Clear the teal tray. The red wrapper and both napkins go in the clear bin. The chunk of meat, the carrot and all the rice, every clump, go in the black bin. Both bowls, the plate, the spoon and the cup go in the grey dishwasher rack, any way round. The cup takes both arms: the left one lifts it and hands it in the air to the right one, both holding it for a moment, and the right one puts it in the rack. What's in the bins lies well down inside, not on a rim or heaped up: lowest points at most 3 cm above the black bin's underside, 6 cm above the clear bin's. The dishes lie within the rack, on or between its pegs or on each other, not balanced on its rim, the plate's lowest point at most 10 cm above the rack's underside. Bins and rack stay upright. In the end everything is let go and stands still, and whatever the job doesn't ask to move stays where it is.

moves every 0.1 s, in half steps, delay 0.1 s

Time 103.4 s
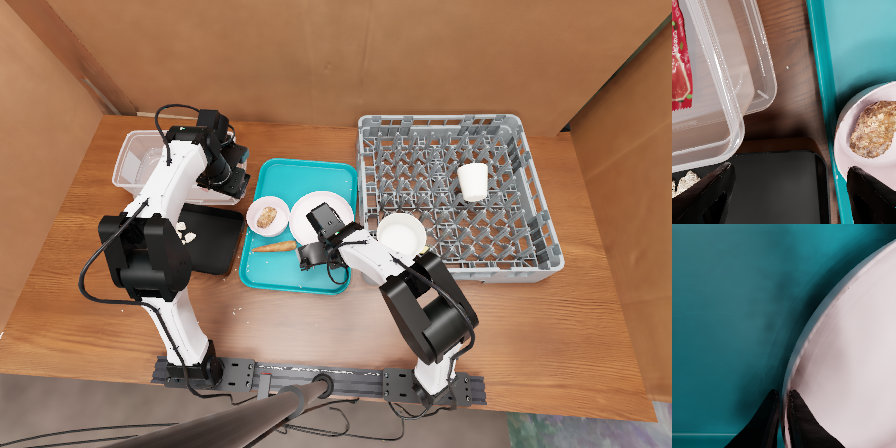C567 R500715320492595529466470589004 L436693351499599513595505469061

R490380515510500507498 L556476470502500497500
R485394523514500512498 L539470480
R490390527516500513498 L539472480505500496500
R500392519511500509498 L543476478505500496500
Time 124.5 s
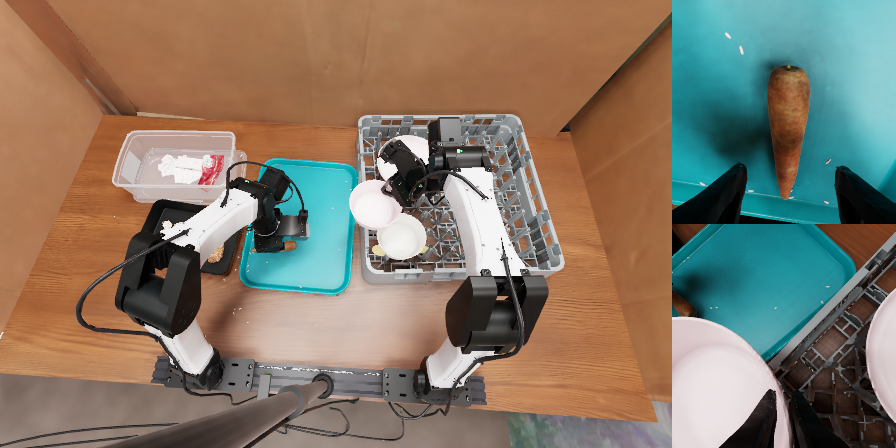C567 R530668341450582529569518570007 L462707320503600498511498401051

R500504500
R501506498
R503506499
R502506501
R502506501
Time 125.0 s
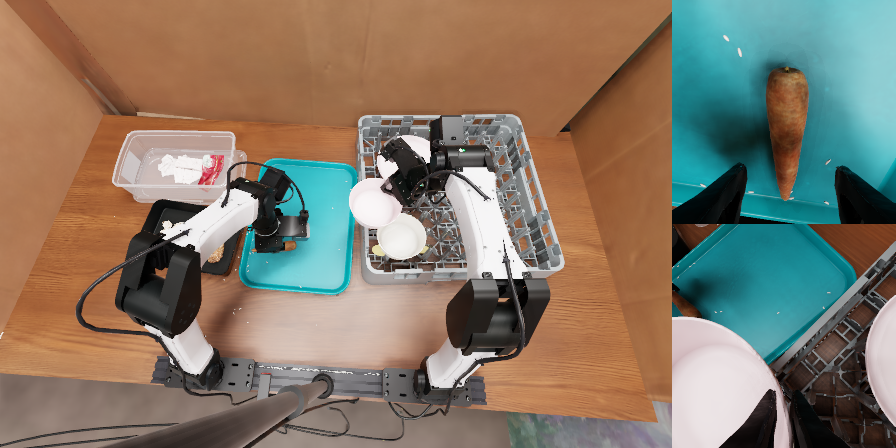C567 R530668341449581528569518570007 L462707320503600498510498401051

R502506501
R502506501
R502506501
R500506500
R500506500
R531506497 L503526502
R560506492500498500495 L509552504
R568504492 L509562501497498501500
R568500495502492501495 L503552495
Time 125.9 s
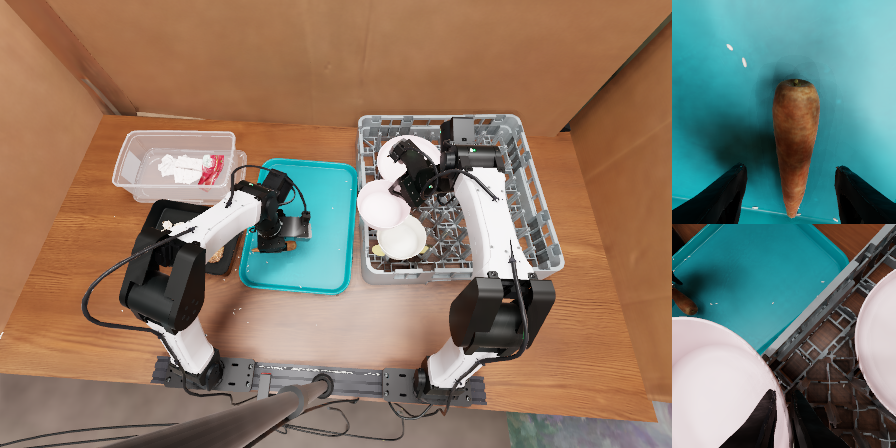C567 R539669339451582528571519568007 L463713321503600498510498400051

R565500492503488502495 L499538497
R550500500506488502495 L500524500
R556504499506488502495 L499514497
R561506495503486502495 L498508499
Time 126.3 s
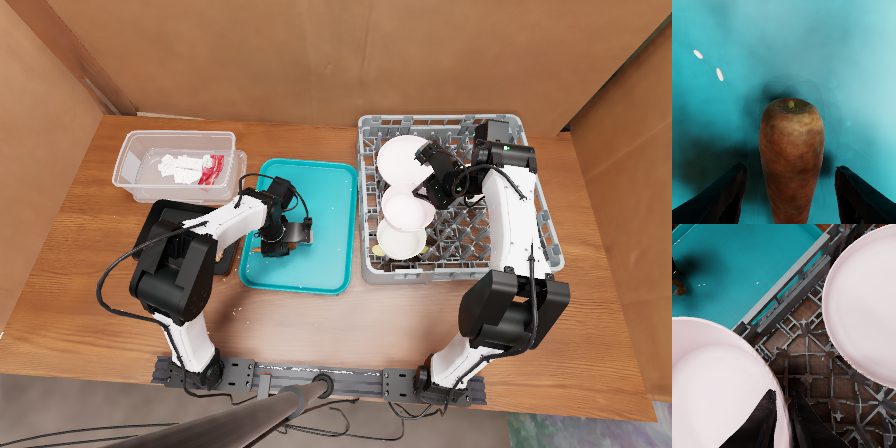C567 R550668337450582527569519570007 L463718321503600497510497400051

R574508494503486502495 L500506500
R556508499506488502495 L500504500
R553512499506488502495 L500504500
R557514497506488502495
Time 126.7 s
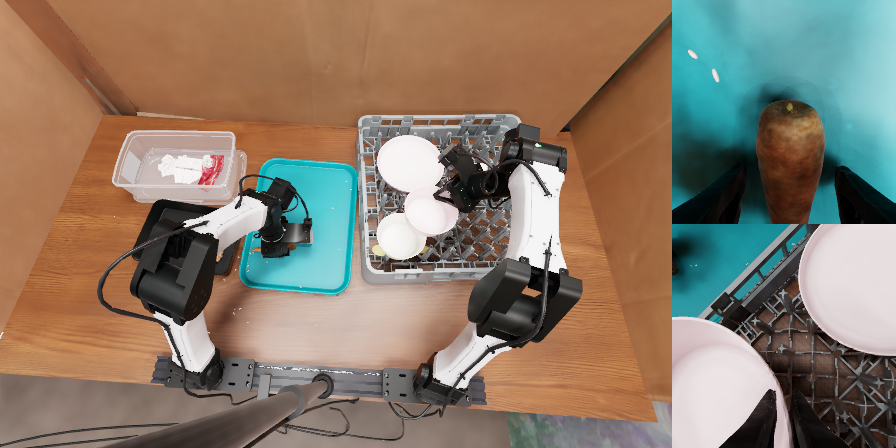C567 R562669336449582526566519572007 L463719321503600498510497400051

R564520497503488502495 L500504500
R568534495503488502495 L500504500500496500460
R565544495504488501495 L500504500500496500460
R564548494503488502495 L500502500500496500480
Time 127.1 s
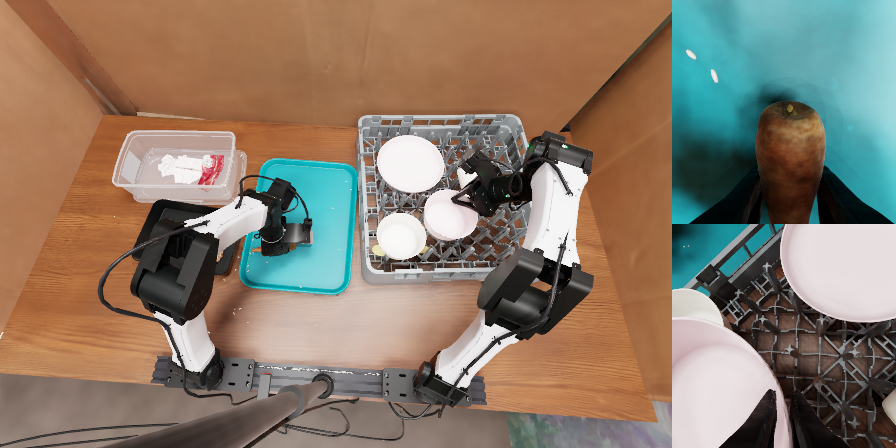C567 R574673335448582525564518574007 L463719321503600498510497401027

R544536495503490502495 L500502500500498500484
R538546496503490502495 L500500500500498500484
R538556496502490501495 L500500500500500500484
R545572496501492503495 L500498500
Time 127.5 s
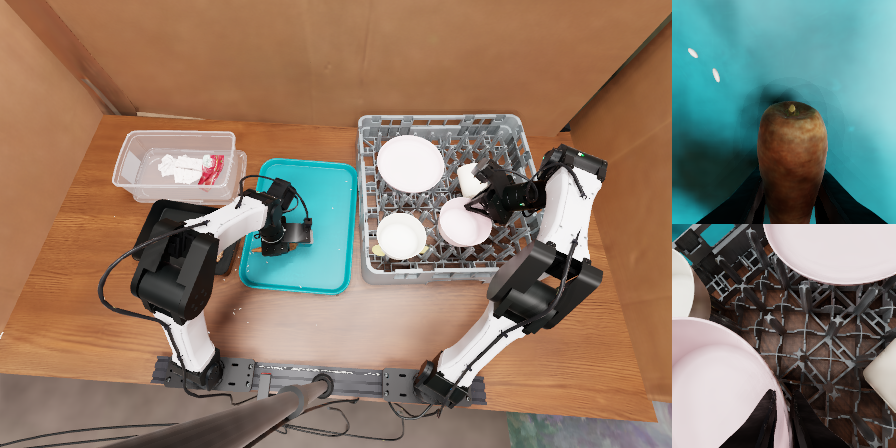C567 R582679333447581523562518577007 L463719321503600498511497401027

R534562496501494503495
R517552497 L500474500
R501544496 L500456500
R493544493495496504495 L502448504
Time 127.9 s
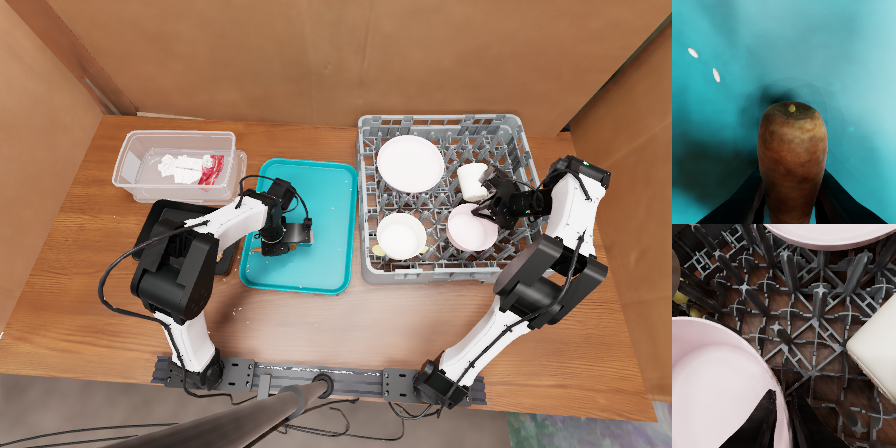C567 R588686334447581525560515578007 L462719319502600495511495401027

R491536492492498504495 L507436519509500497490
R491530492492500504495 L512426529513500494490
R491530492492500504495 L513422530516500494490
R489528491492500504495 L514424533517500492490
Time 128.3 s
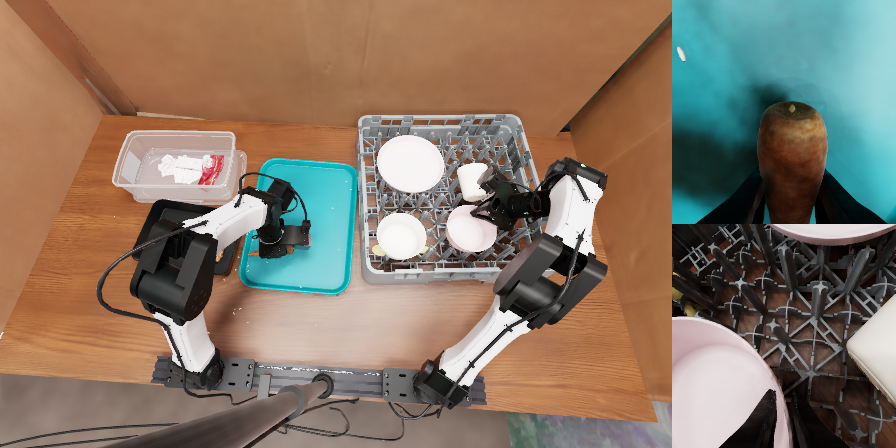C567 R588687334447581525560515579007 L462716317500600492512492401027

R491526492492500504495 L513430530516500494490
R491526492492500504495 L513434528514500493490
R493520493495500504495 L511434527514500493490
R493516496 L512432525514502493490
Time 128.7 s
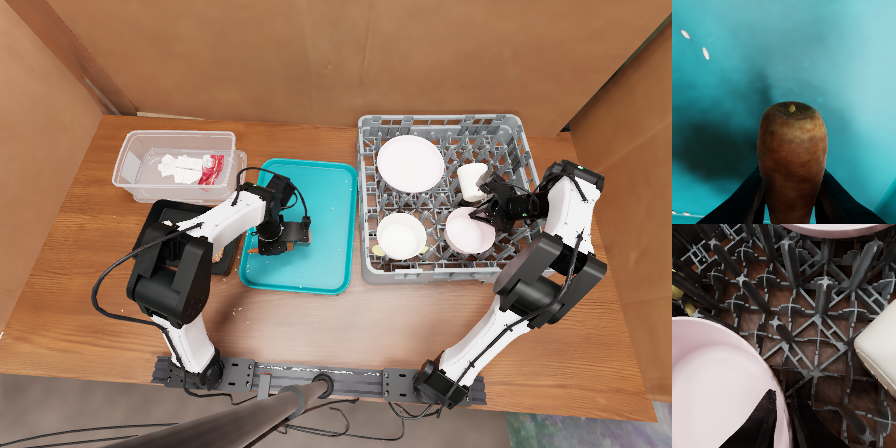C567 R587690333446581523560518578007 L462713318500600492512492401027

R497508498 L511434527514502493490
R498504499 L511440527514502493490
R498504499 L512446525514502493490
R498504499 L511450524514502493490
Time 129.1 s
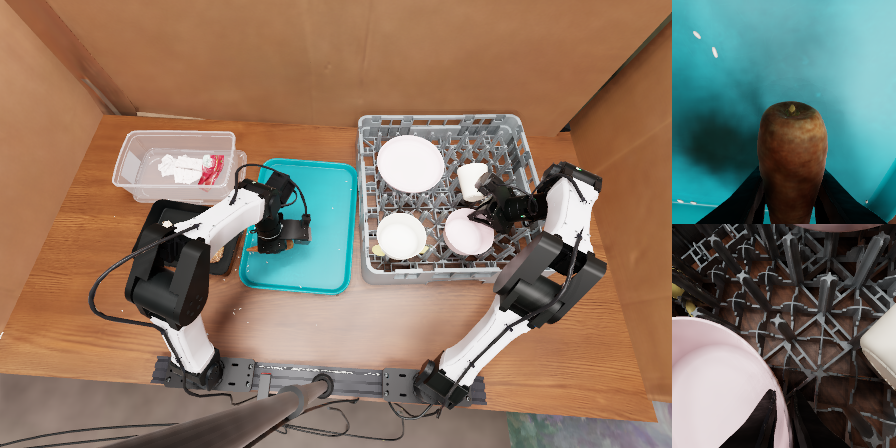C567 R587690333446581523560518578007 L462711318500600492512492401027

R498504499 L511450524514502493490
R498504499 L511450524514502493490
R498504499 L510458521513502494490
R498504499 L505476511507500497490
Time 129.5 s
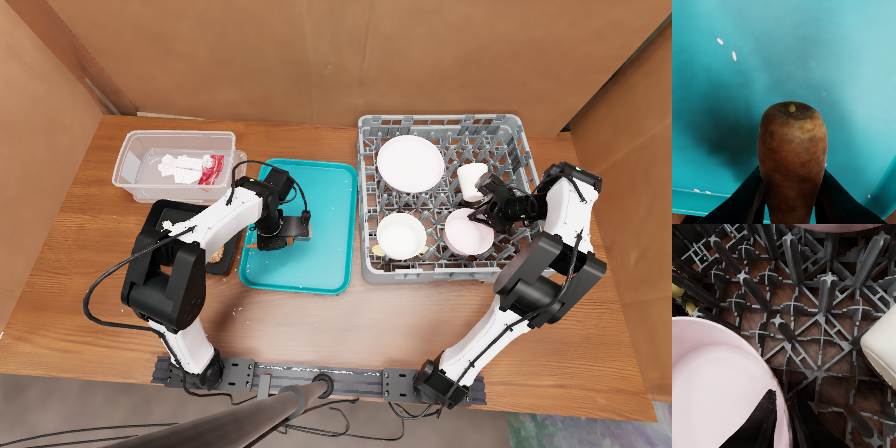C567 R587690332446581523560518578007 L463705321503600498512498401027

R498504499 L502494501
R499504497
R501504498
R501504498
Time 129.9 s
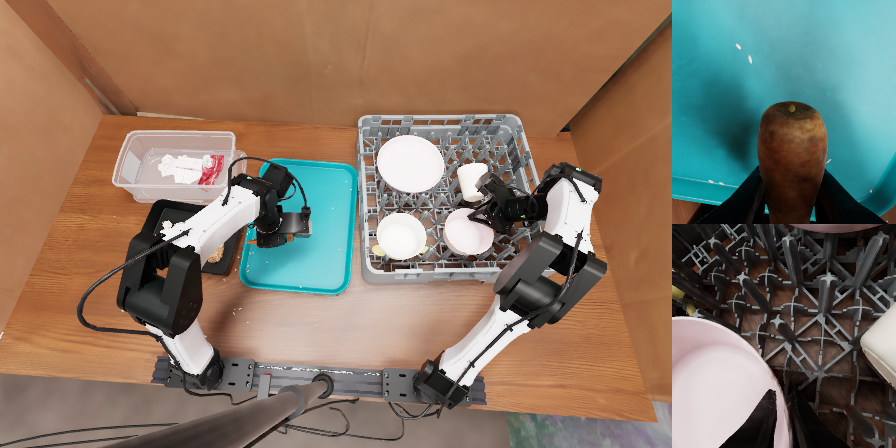C567 R587690332445580523560519577007 L463704321503600499512498401027

R501504498
R501504498
R501504498498498499540 L477498506500492500490
R501504498498498499540 L453494512500482500490
R503500499499498497526 L433490518500472500490
